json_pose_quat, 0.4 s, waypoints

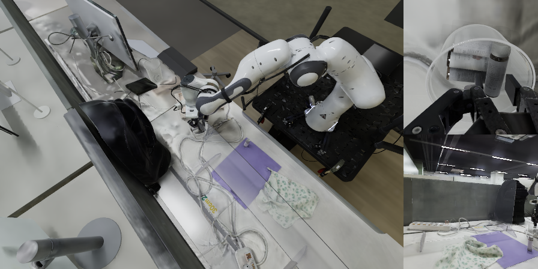R 532 -446 60, -3 23 -97, -99 10 6, 35. Camera 894 -30 1032, -30 -34 -89, -75 66 0
{"arm": {"position": [0.532, -0.446, 0.060], "rotation": [0.063, -0.664, 0.739, 0.096], "gripper": 0.035}}

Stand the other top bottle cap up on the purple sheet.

{"arm": {"position": [0.551, -0.457, 0.038], "rotation": [0.069, -0.663, 0.741, 0.085], "gripper": 0.029}}
